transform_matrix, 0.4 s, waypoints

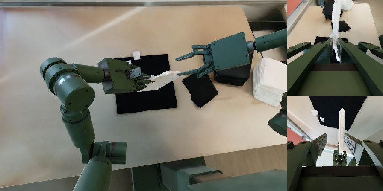R 472 74 263, 13 71 -70, -97 -5 -23, 48. L 443 192 228, 19 -71 -68, -98 -16 -10, 9. Camera 214 308 774, 29 -15 -95, -13 -99 12
right matrix: 0.191 -0.973 0.129 0.472 -0.707 -0.046 0.706 0.074 -0.681 -0.226 -0.697 0.263; gripper: 0.048
left matrix: 0.037 -0.981 0.189 0.443 -0.688 -0.162 -0.708 0.192 0.725 -0.104 -0.681 0.228; gripper: 0.009

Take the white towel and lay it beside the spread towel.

right matrix: 0.190 -0.973 0.130 0.469 -0.707 -0.044 0.706 0.056 -0.681 -0.226 -0.696 0.282; gripper: 0.050
left matrix: 0.036 -0.981 0.189 0.443 -0.687 -0.162 -0.708 0.192 0.725 -0.104 -0.681 0.229; gripper: 0.000
